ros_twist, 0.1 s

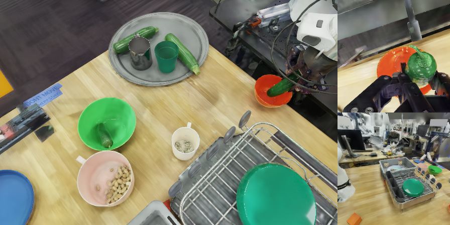R 256 117 92, -1 -12 -99, 33 94 -12, 32. Camera 746 182 626, -28 -35 -90, -78 62 0

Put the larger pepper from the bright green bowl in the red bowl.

twist: {linear: {x: 0.000, y: 0.000, z: -0.057}, angular: {x: -0.06, y: 0.01, z: 0.01}}
gripper: {position: 0.000}
